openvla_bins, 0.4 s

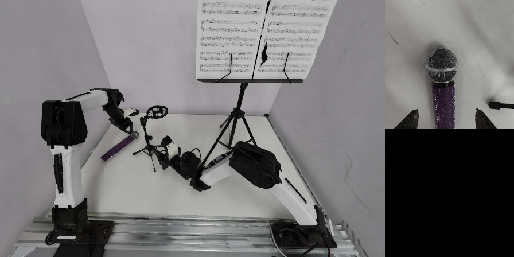R -154 86 697, -75 -53 40, -66 49 -58, 43. L -368 7 853, 11 63 77, 80 40 -44, 61. Camera 676, 2 -75 -66

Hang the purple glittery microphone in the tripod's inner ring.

128 128 128 128 128 128 120 129 129 128 128 128 128 170
